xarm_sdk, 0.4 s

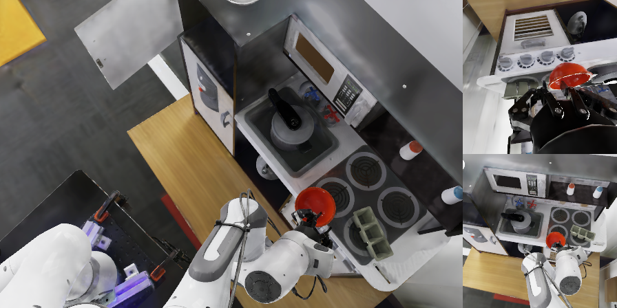R 531 -383 59, 70 -9 -71, 26 96 13, 40. Camera 269 -296 1056, 23 21 -95, 67 -74 0
arm.set_servo_cartesian([530.9, -382.9, 58.8, 169.3, 43.8, 157.5])
arm.set_gripper_position(386)

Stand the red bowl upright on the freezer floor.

arm.set_servo_cartesian([543.4, -391.8, 47.2, 170.3, 44.8, 157.3])
